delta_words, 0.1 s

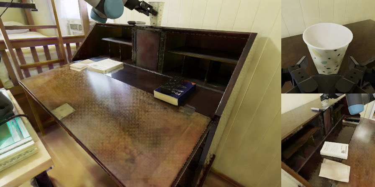R 61 -16 870, 84 42 34, 37 0 -93, 85. Camera 294, 1 47 88, 100 -2 0

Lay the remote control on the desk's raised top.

R left 14 up 2 near 5 tipaway 0 open 1
